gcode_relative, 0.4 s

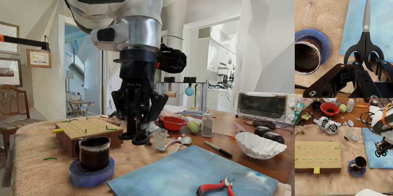R 360 -159 131, 0 1 -100, 16 -99 -1, 19. Camera 166 -401 233, 68 73 -9, 74 -68 3

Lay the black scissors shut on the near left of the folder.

G91 G1 X-1.1 Y-7.6 Z-38.0 A0.4 B0.0 C-5.2 S8.7
